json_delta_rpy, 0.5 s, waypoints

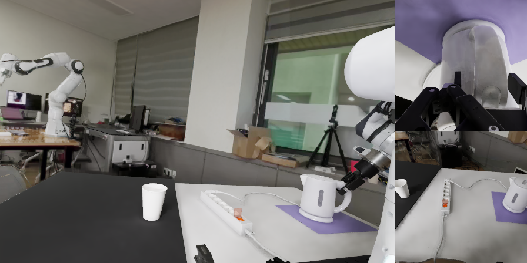R 517 -501 137, 37 42 -83, -76 65 -1, 61. Camera -154 377 364, 96 -29 -5, -28 -95 12

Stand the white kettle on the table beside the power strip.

{"arm": {"position": {"x": 1.0, "y": 2.6, "z": -0.8}, "rotation": {"roll": 0.1, "pitch": 0.7, "yaw": 0.7}, "grip": 0.70}}
